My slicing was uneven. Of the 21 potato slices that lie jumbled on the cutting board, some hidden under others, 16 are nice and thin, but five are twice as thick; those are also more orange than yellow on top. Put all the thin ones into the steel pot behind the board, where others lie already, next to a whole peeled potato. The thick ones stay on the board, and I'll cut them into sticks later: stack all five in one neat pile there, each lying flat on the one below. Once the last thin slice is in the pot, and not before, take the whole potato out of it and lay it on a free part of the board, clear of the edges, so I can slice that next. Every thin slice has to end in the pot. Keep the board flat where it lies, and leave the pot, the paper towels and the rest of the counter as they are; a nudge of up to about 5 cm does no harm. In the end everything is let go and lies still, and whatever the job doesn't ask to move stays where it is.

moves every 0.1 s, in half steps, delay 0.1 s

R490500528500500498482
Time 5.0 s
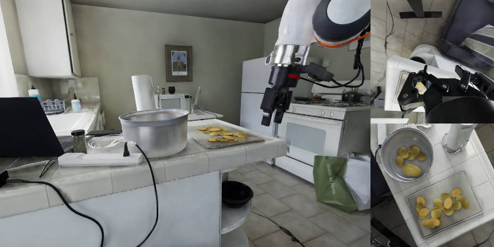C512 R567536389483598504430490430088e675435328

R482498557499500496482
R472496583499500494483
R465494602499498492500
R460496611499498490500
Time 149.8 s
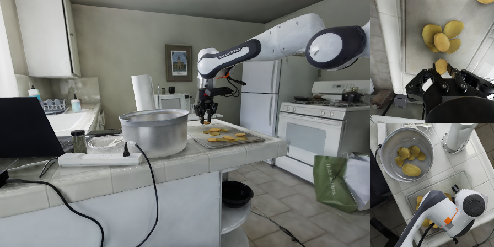C512 R529553490498600508415502447042e612481396

R575502531495502505490
R551498515495502505490
R539504504495502507490
R528508498495500507490
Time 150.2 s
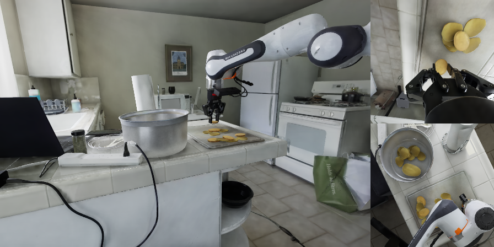C512 R540553498499600508415503448042e616480399

R528512496495500507490
R523512494495500507490
R519512493495502507490
R515514490495502507490
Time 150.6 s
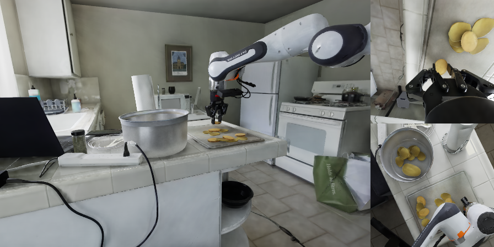C512 R544556500499600508415503448042e618479399

R510514488495502507490
R508512487495500507490
R506512487495500507490
R504514487495502507490
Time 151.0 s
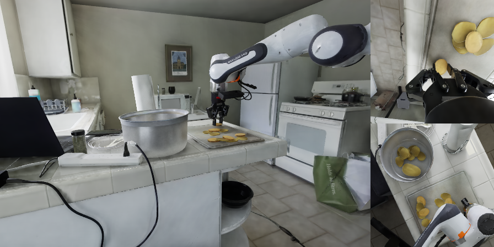C512 R545558500499600508415503448042e618479399

R504512487495502509490
R502512488495502509490
R502508488495502509490
R502504488495502507490
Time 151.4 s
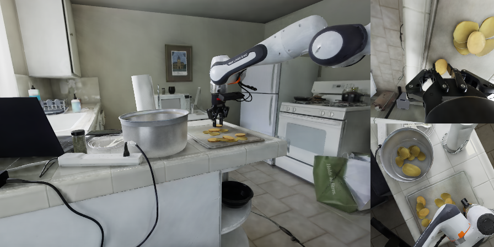C512 R545559500499600507415503448042e618479400

R502500488495502507490
R500498488497502507490
R500498488497502507490
R500498488497502507490
R504500485495500505490
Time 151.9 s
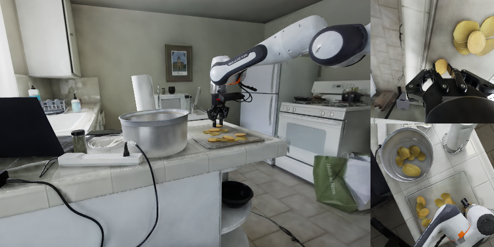C512 R545560500498600507415502448042e618479400

R506500487
R505500491
R501500494
R495502497
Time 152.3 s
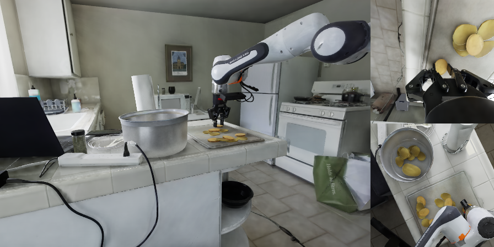C512 R546559499496600505414500448042e619477399

R496502499
R496502501
R498502502
R499502504
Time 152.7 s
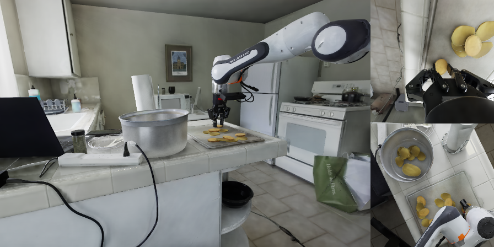C512 R546560498496600505415499448042e620476399

R499502504
R499502504
R499502504
R499502504
R499502504
R498502502
R498502502
R498502502
R498502502
R499500504
R499500504
R499498504
R499498504
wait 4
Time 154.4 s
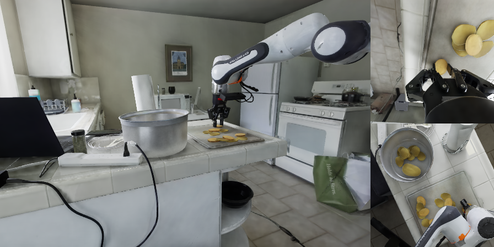C512 R545560499495600505415499448042e619477399

hold
hold
R502500498500500500514
R502500498500500500512
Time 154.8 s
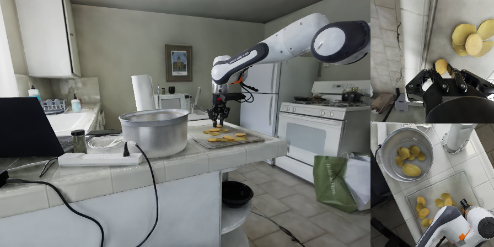C512 R545560499495600505415499448042e619477399

R502500498500500500512
hold
hold
hold
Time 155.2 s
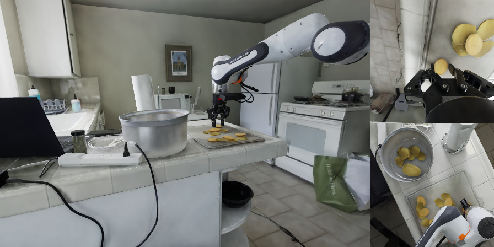C512 R545560499495600505415499448054e619477399

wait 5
R501488492
R498476486
R493468469499486496509
R491460453499470494509
R491464439497458490509
R494468430496452486500
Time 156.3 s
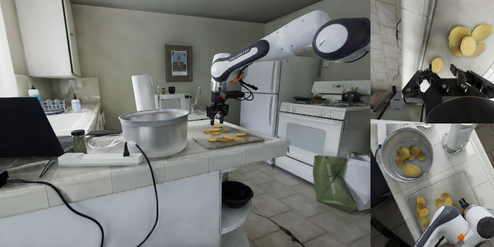C512 R542556495494600505421498438063e620475398

R495476428496450484500
R497482428496450484500
R498486430496450484500
R500488435496454486500
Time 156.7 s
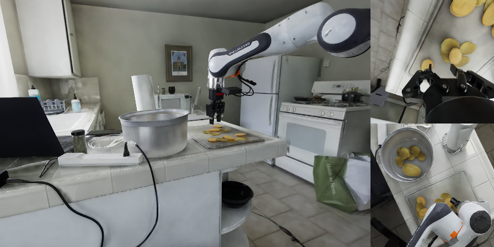C512 R540553487497600502438500422063e619471395

R505490449496466488500
R508490456496472488500
R509492462497474490500
R509492468499478490500
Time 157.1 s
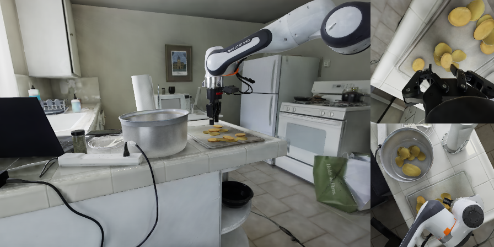C512 R538552480500600499454499411063e619469393

R510492470499484492500
R510492472499488492500
R510492474499490492500
R510492474501494492500
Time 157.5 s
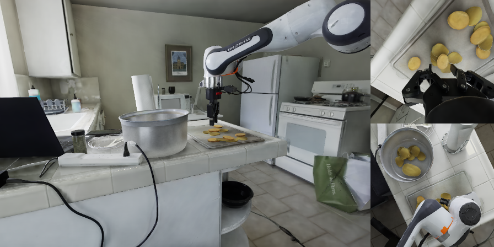C512 R537552477501600498462499407063e619468392

R510492474501496492500
R511492478501498492500
R512492484501498494500
R514492488501500494500
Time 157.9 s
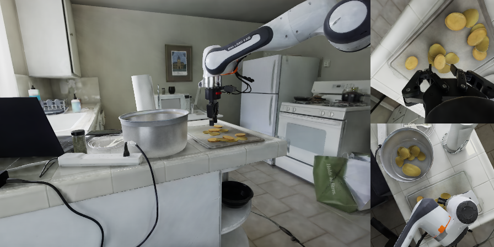C512 R536552474502600498464499407063e619467391

R515494492501500494500
R515494492501500494500
R515494494501500494500
R513494492
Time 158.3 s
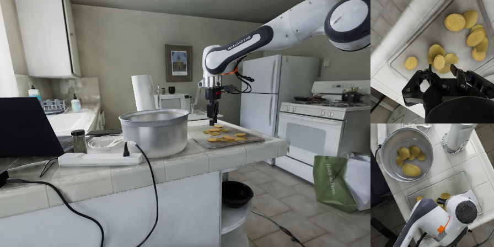C512 R537552474503600498464499407063e619467391

R509494495
R504496497
hold
hold
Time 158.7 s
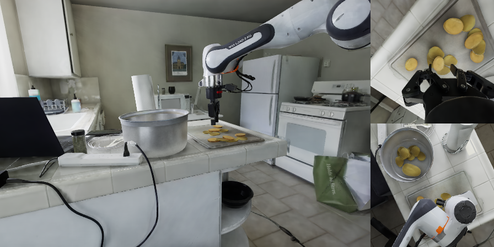C512 R538551473504600498465500406063e620466390

R500504502
hold
hold
hold
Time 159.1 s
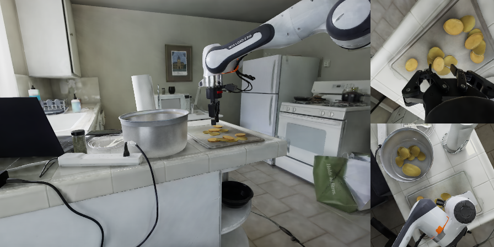C512 R538551473505600498465500406063e619466390

hold
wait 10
R497516505502500500500
R495530507504500497500
R493538507
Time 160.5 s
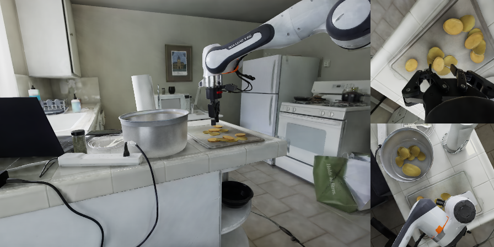C512 R538551473505600498464500407063e619466390

R493542507
R493538507
R495530507
R497522507
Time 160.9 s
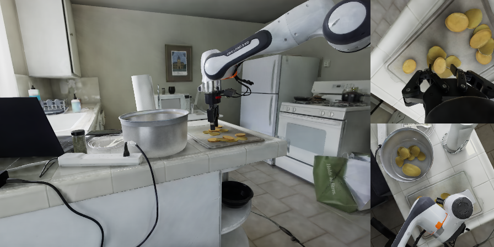C512 R537557474506600499464501407063e618468391

R497518507
R497512505
R497510505
R499510504
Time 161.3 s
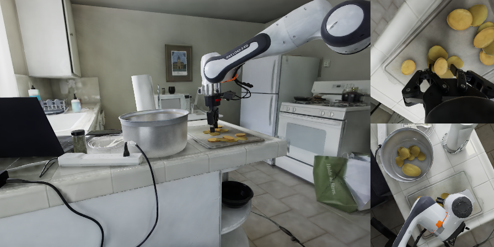C512 R537560474506600499464501407063e617469392

R500510502
R500508502502500502492
R500506502502500502492
R502506500502500500485
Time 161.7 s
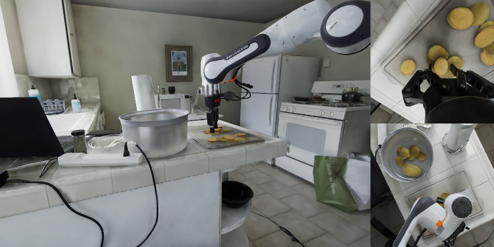C512 R536560474506600500464502407055e617469392

R506510499500502500493
R508510497500502500486
R510512497500500500493
R508512497500500500485
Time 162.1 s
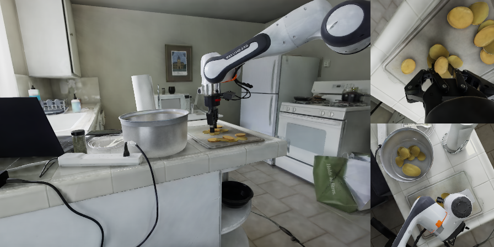C512 R536559474505600500464502407043e617469392

R510514497500500500491
R510514497500500498491
R510514497500500498491
R510514497
R510514497
R510514497
R510514497
R510514497
R508506499
R506496499
R504478501
R502462502
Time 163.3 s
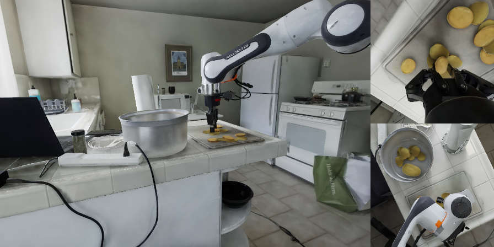C512 R536559474505600500464502407043e617469391

R502452502
R502446500
R502452498
R502460498
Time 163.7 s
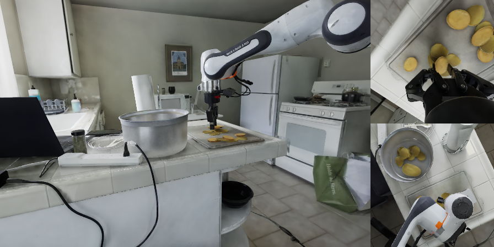C512 R536555475505600501464503407043e618468391

R501472496
R502480498
R502484498
R502486498
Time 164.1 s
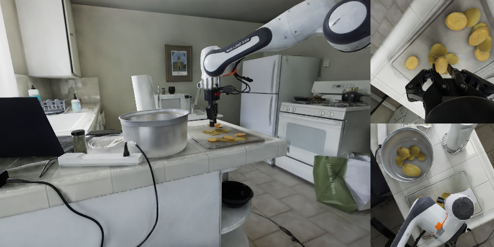C512 R536553475505600501464503407043e618468391

R502486498
R502486498
R502488498
R500492500
hold
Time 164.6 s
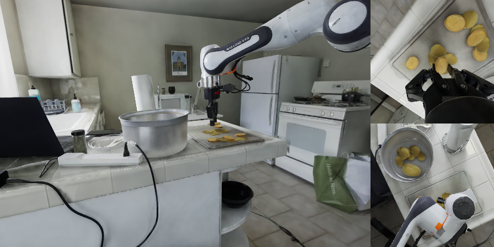C512 R536551474506600500464502407043e618468391

hold
hold
hold
R508504529501514506490
R516504556501528510490
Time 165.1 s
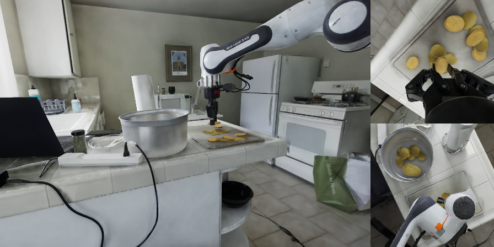C512 R536551475506600500463503407043e618468391

R522506582502542514490
R518508596503548518490
R512512597501550522490
R505512590501546522490
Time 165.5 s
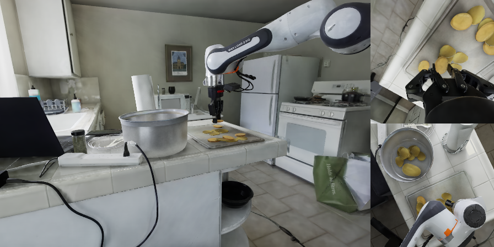C512 R543550487503600502444504417043e619471394

R496512571499536518490
R492514558499530518490
R489518546498528516490
R489518538498524514490
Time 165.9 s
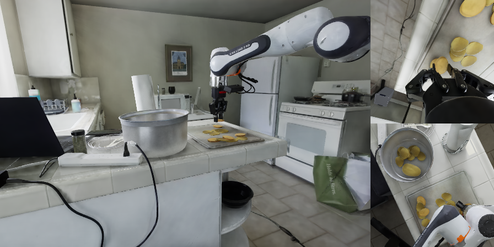C512 R545552495499600503432501426043e620475398

R488520530500518512490
R487520524500514512490
R487522520500510512490
R486518516498508512490
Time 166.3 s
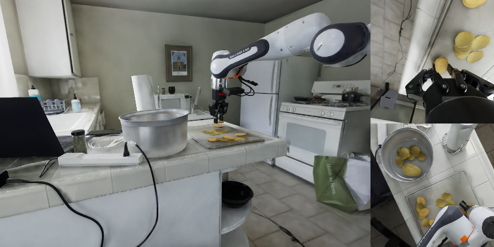C512 R546555499498600503427500432043e619479400

R488518514498506510490
R488518514499506510490
R488514512499506510490
R488512512499506510490
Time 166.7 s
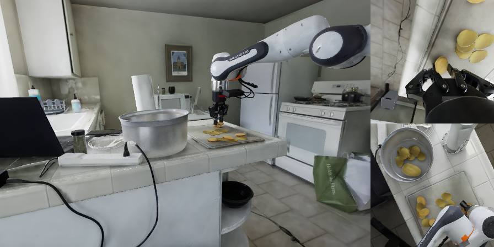C512 R546557499497600503426500432043e619480401

R487512510499504510490
R487508510499504510490
R489508510499504510490
R489506508499504510490
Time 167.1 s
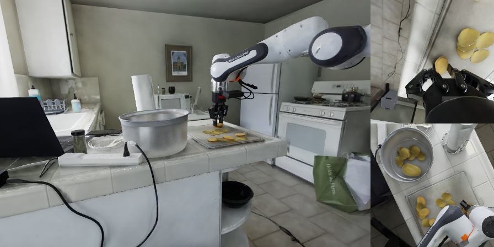C512 R545558500497600503426500433043e619480401

R489504508499504510490
R489504508497504509490
R491506505497504509490
R493504507499504508490
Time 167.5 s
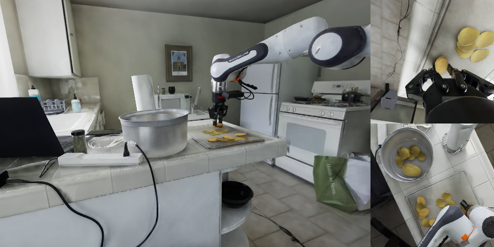C512 R545558500495600503426498433043e619480401

R495504507501502506490
R496502503
hold
R499500494
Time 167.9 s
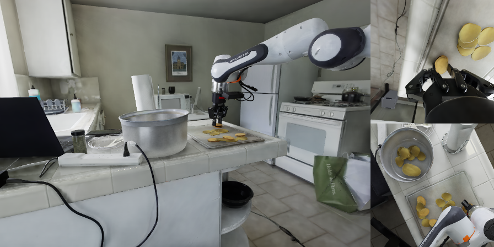C512 R544558501493600503425497434043e620481402

R499500496
R499500496
R499500496
R499500496
R501500496
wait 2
R502498498
R502498498
R502498498
R502498498
R502498498
R502498498
hold
